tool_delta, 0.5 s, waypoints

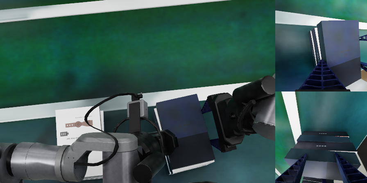R 175 957 178, -26 97 6, 22 12 -97, 71. L 60 957 149, 32 87 37, 92 -38 9, 0. Camera 1079, 0 96 27, 100 0 0

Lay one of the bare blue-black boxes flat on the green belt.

R486501489500496499501 L504511489497500500500
